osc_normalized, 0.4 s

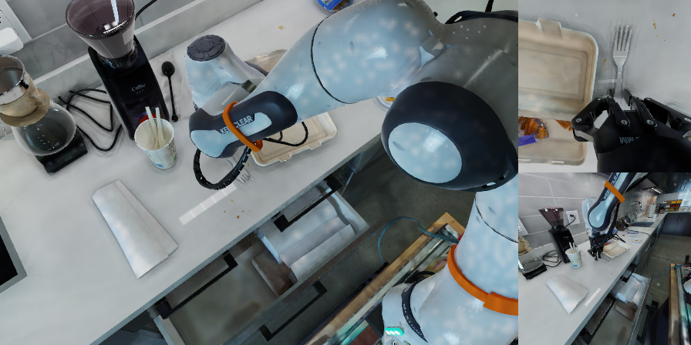R 579 91 13, 0 0 -100, 9 100 0, 28. Camera 149 327 836, 34 -29 -89, -63 -77 0

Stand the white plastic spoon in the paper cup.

[0.002, 0.000, -0.008, 0.000, 0.000, 0.000, 1.00]
